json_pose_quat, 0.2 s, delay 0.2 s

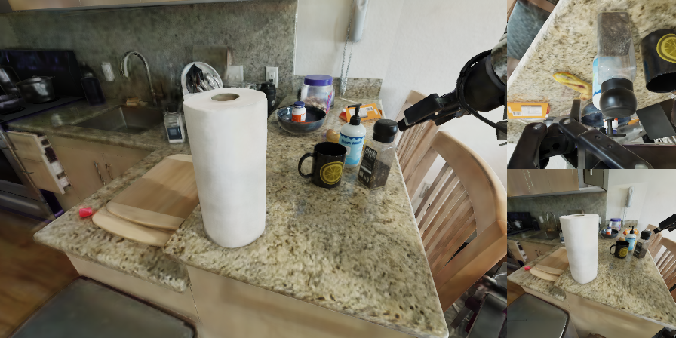R 429 1 193, 63 -26 -74, 38 92 0, 87. Camera 269 559 392, 67 -52 -53, -63 -78 -3
{"arm": {"position": [0.429, 0.001, 0.193], "rotation": [0.356, 0.181, 0.914, -0.071], "gripper": 0.087}}

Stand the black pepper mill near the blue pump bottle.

{"arm": {"position": [0.429, 0.001, 0.189], "rotation": [0.352, 0.168, 0.919, -0.063], "gripper": 0.088}}
